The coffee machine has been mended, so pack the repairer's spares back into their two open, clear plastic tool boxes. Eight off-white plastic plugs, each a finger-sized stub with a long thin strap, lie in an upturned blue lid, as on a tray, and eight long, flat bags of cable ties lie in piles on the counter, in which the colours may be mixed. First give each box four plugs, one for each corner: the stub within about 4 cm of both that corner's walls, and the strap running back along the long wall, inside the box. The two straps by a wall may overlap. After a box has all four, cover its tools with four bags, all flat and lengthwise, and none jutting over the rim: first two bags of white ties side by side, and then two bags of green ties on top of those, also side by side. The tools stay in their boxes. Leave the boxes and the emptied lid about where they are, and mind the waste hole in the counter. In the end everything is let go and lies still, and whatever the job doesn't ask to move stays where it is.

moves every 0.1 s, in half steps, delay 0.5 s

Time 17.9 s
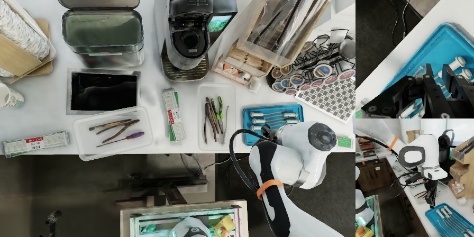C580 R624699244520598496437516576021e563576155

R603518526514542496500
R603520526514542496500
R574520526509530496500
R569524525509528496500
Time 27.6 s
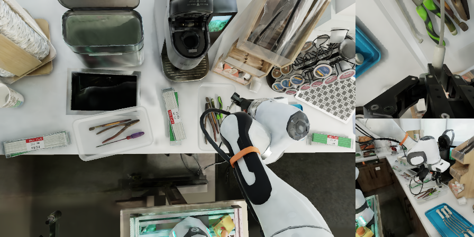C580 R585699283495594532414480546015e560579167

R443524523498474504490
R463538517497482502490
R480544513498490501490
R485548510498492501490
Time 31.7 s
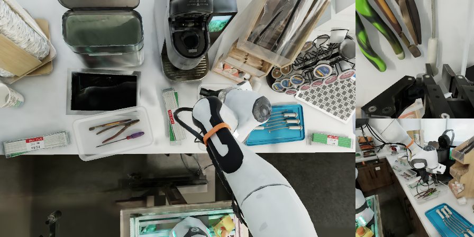C580 R562714292482594530405476520022e558584179

R563486450491526497500
R575496446491530497500
R582496447492532495500
R586496449492534495500
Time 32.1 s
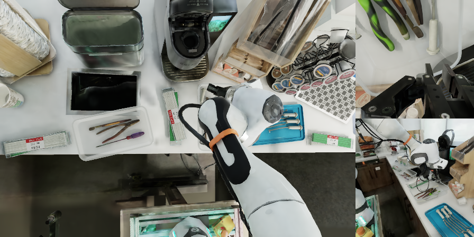C580 R569701293487593534407477529022e558582174

R587494450494534494500
R588494452494534494500
R588494452497534495500
R588494452497534495500
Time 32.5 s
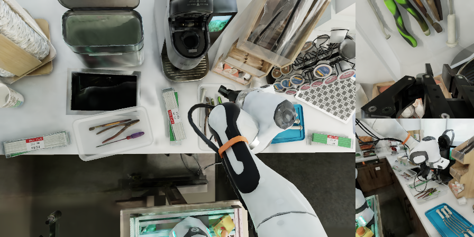C580 R578700289492594533410479539022e559580171

R588496452497534495500
R586496453494534494500
R586496453494534494500
R586496456495534496500
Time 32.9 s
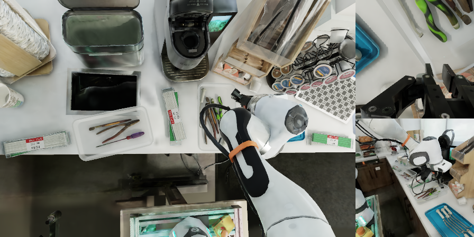C580 R592700285499595531417482554022e561580170

R586496456495534496500
R587498458495534496500
R589498461492534495500
R590498463492536495500
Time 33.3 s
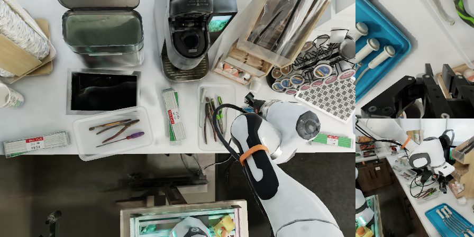C580 R605700280507595529427485566022e562580169

R592500466491536497500
R592504466491536497500
R595506467489534498500
R595506467489534498500
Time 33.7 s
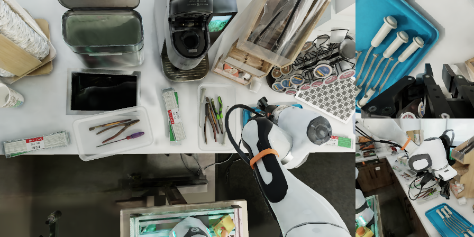C580 R618700274513596526438487577022e564580168

R595506467489534498500
R597506466489536498500
R597508466487536499500
R597512466487536499500
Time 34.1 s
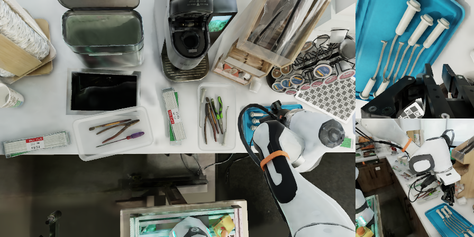C580 R631699270519596523451489587022e566580169

R596514468487536499500
R570514476490526499500
R562518478490524499500
R556522480490524499500
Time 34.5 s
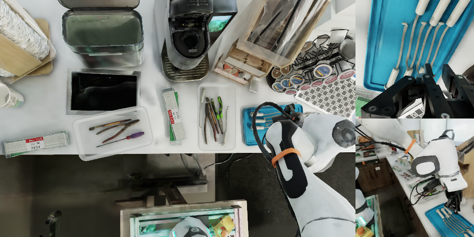C580 R644700265522596517466491594022e569582172

R555524478491524501500
R543518482493518500500
R537520483493518500500
R529520486494516502500
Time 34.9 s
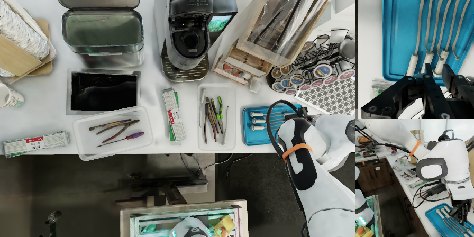C580 R657701261525596511479494598022e572585176

R525522486494516502500
R523520487495514503500
R522520486495514503500
R520518487495514503500
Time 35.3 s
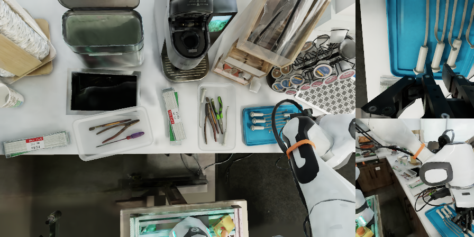C580 R663703259526596507487496599022e574587180

R520518487495514503500
R518516488495514503500
R514512488495512503500
R511510491495510503500
